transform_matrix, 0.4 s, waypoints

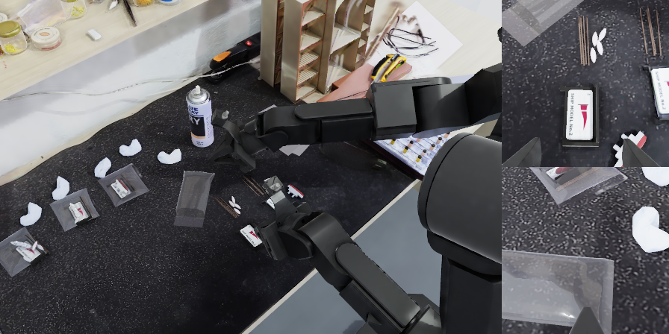R 542 159 71, 55 58 -60, 72 -69 0, 0. L 328 205 89, 74 -7 -67, -10 -100 -1, 47. Camera -66 626 920, 48 -45 -75, -69 -72 0
right matrix: 0.413 0.725 0.552 0.542 0.431 -0.689 0.583 0.159 0.802 -0.003 -0.597 0.071; gripper: 0.000
left matrix: 0.664 -0.098 0.741 0.328 -0.070 -0.995 -0.069 0.205 0.744 -0.006 -0.668 0.089; gripper: 0.047

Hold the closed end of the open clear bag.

right matrix: 0.426 0.719 0.549 0.545 0.432 -0.695 0.575 0.163 0.795 -0.008 -0.607 0.063
left matrix: 0.686 -0.092 0.722 0.322 -0.063 -0.996 -0.066 0.203 0.725 0.000 -0.688 0.074; gripper: 0.046
